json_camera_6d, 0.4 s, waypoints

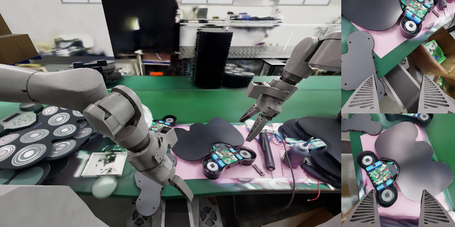R 331 70 611, -27 75 60, 20 -56 80, 119. L 9 244 451, 33 75 58, 79 12 -60, 119. Base. Camera 558, 1 -81 -59
{"right": {"position": [0.331, 0.070, 0.611], "rotation": [-0.940, -0.341, -0.002, 0.202, -0.562, 0.802], "gripper": 0.119}, "left": {"position": [0.009, 0.244, 0.451], "rotation": [0.519, -0.655, 0.549, 0.789, 0.119, -0.603], "gripper": 0.119}, "base": [0.000, 0.000, 0.000]}

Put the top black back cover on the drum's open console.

{"right": {"position": [0.331, 0.070, 0.611], "rotation": [-0.947, -0.322, -0.019, 0.174, -0.562, 0.808], "gripper": 0.119}, "left": {"position": [-0.091, 0.256, 0.462], "rotation": [0.394, -0.576, 0.716, 0.919, 0.238, -0.314], "gripper": 0.119}, "base": [0.000, 0.000, 0.000]}
